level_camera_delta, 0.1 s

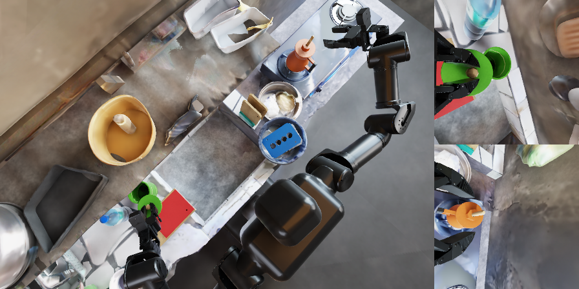R 507 1015 698, -60 64 48, 62 0 78, 70. L -308 1140 -72, -26 77 58, 91 0 41, 24. Camera 1472, 0 98 19, 100 0 0

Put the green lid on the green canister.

R500500500500500500501 L493500507500500500476
